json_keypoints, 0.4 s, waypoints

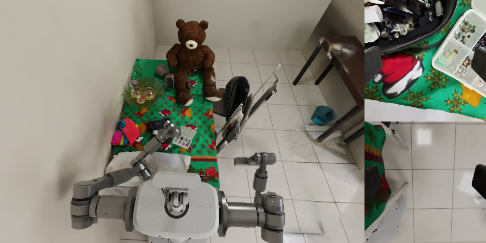R 399 -439 94, 27 -3 -96, 0 -100 3, 94. L 595 91 69, 22 -1 -97, 17 -98 5, 93. Camera -150 -16 1395, 57 2 -82, 5 -100 2
{"right": {"points": [366.9, -435.6, 209.6, 399.1, -382.4, 92.2, 399.4, -496.3, 96.0]}, "left": {"points": [568.4, 92.4, 186.2, 605.2, 35.0, 72.3, 585.5, 146.5, 66.2]}}

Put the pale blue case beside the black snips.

{"right": {"points": [367.1, -435.4, 209.7, 399.2, -382.2, 92.4, 399.5, -496.1, 96.1]}, "left": {"points": [640.6, 197.1, 200.8, 696.1, 169.4, 83.3, 622.3, 256.3, 83.3]}}
